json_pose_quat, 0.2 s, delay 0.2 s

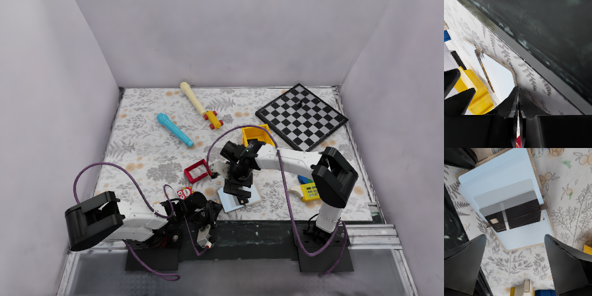R 175 -22 57, -8 25 -96, 99 -8 -10, 79. L 111 63 11, 11 -73 -67, -9 66 -74, 0. Camera -195 54 953, 53 0 -85, -1 -100 -1
{"right": {"position": [0.175, -0.022, 0.057], "rotation": [0.121, -0.734, -0.666, -0.058], "gripper": 0.079}, "left": {"position": [0.111, 0.063, 0.011], "rotation": [0.032, -0.063, 0.912, -0.405], "gripper": 0.000}}

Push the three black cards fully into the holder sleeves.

{"right": {"position": [0.168, -0.023, 0.054], "rotation": [0.153, -0.853, -0.499, -0.006], "gripper": 0.069}, "left": {"position": [0.111, 0.064, 0.009], "rotation": [0.029, -0.063, 0.913, -0.402]}}
